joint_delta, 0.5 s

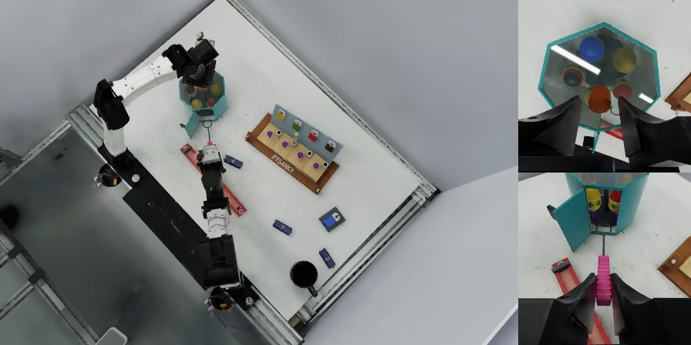R joints 55 96 39 41 0 0, 258 72 120, 54 80 -26, 83 -56 1, 17. L joints -7 110 103 -67 -12 -38, 398 270 161, 28 18 -94, 54 -84 0, 51. Camera 116 -321 1487, 15 16 -98, 72 -70 0

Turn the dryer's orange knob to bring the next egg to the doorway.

R500500500500500500483 L502500497509503507501
